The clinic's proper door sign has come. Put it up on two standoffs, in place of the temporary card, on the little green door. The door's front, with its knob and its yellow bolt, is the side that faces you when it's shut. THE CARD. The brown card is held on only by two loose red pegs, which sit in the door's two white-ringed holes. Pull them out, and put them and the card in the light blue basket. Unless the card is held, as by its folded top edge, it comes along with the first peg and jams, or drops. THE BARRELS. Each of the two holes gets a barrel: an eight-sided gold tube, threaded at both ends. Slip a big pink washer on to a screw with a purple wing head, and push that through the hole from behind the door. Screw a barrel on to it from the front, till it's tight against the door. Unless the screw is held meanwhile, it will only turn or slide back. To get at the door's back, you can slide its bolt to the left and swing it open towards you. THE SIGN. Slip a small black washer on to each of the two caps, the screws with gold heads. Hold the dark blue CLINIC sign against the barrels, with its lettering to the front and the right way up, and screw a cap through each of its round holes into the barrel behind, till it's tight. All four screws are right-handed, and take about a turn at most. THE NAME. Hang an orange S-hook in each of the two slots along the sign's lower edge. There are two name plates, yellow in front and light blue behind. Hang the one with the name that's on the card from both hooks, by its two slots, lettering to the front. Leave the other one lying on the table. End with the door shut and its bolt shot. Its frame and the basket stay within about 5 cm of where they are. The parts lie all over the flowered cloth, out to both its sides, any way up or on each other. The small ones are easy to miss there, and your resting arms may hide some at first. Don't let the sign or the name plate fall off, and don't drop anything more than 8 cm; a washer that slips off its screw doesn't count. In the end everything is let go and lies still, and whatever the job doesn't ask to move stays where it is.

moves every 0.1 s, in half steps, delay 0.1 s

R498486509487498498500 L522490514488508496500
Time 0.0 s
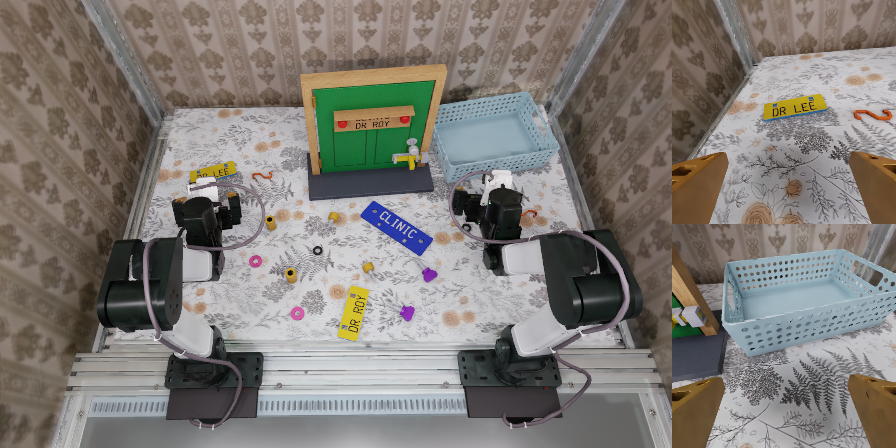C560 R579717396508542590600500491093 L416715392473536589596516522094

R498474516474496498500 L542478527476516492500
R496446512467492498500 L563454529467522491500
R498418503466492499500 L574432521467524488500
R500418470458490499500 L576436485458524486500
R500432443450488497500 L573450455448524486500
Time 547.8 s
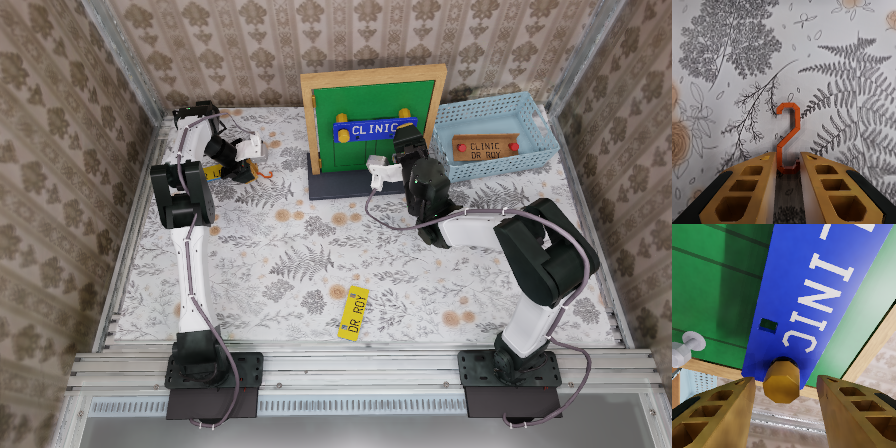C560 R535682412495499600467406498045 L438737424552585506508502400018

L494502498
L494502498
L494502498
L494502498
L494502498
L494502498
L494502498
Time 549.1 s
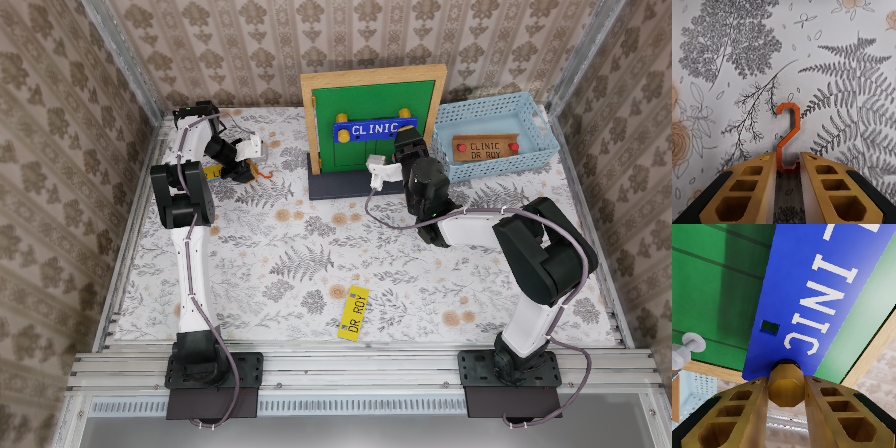C560 R534682413495500600467406498024 L438737424552585506508502400018

R497496498500500500477 L494502498
R497496498 L494502498
R498496499 L494502498
R500496500 L494502498
R500496500 L494502498
R500496500 L494502498
L494502498
L494502498
R500496500 L494502498
R502496501497500548490 L494502498
R502496501494498595490 L494502498
R502496501491498633490 L494502498
R500496500489496652490 L494502498
R500496500491496643490 L494502498
R500496500493498627490 L494502498
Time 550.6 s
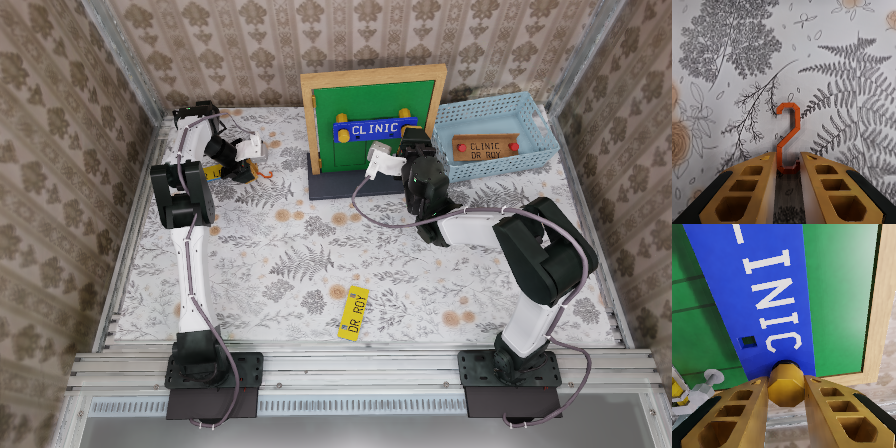C560 R534683413495501600524403502024 L438737424552585506508502400018

R500496500494498612490 L494502498
R500494500494498605490 L494502498
R502494501495498604490 L494502498
R502494501495498601490 L494502498
R500494500496498599490 L494502498
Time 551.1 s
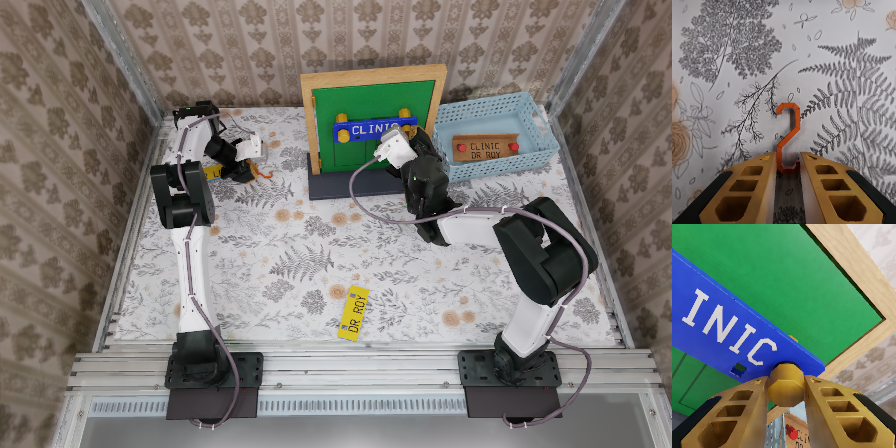C560 R533683413495503600578438506024 L438737424552585506508502400018

R500494500496498599490 L494502498
R500494500496498599490 L494502498
R502494501496498599490 L494502498
R502494501494498598490 L494502498
R502494501494498598490 L494502498
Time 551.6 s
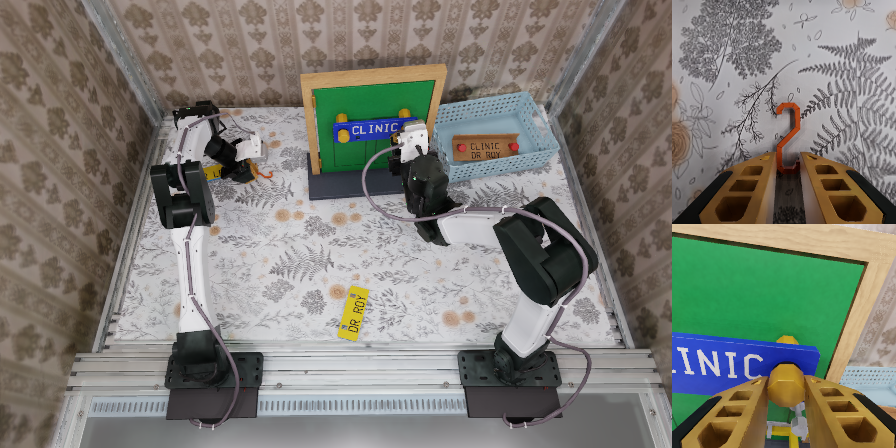C560 R532683413493503600599491507024 L438737424552585506508502400018

R502494501494500598490 L494502498
R503496502496500596490 L494502498
R503496502496500596490 L494502498
R504496501496500596490 L494502498
R504496501496500599490 L494502498
